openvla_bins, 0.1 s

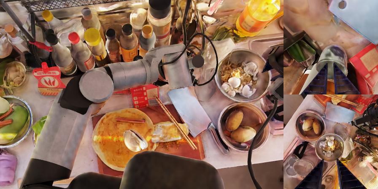R 352 -53 804, -19 23 96, -75 -66 1, 32. L 63 -89 1087, -9 -1 100, -41 91 -3, 15. Camera 1096, 0 -22 -98

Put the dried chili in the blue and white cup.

128 128 128 128 128 128 78 129 128 125 128 128 128 40
